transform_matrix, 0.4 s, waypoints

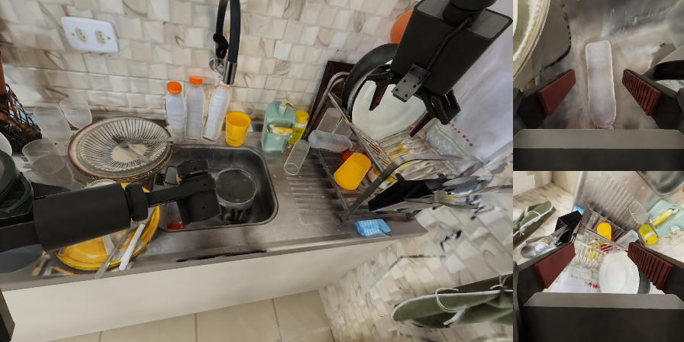R 474 -225 507, 25 -43 -87, 87 50 0, 84. L 634 204 93, 52 9 -85, -16 -97 -21, 75. Camera 161 179 721, 62 -29 -73, -20 -96 21
right matrix: -0.432 0.867 0.250 0.474 0.754 0.499 -0.428 -0.225 -0.496 0.003 -0.869 0.507; gripper: 0.084
left matrix: 0.836 -0.159 0.525 0.634 -0.242 -0.966 0.094 0.204 0.492 -0.206 -0.846 0.093; gripper: 0.075

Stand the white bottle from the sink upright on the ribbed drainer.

right gripper: 0.086
left matrix: 0.872 -0.308 0.380 0.610 -0.427 -0.859 0.284 0.206 0.238 -0.409 -0.881 0.047; gripper: 0.079
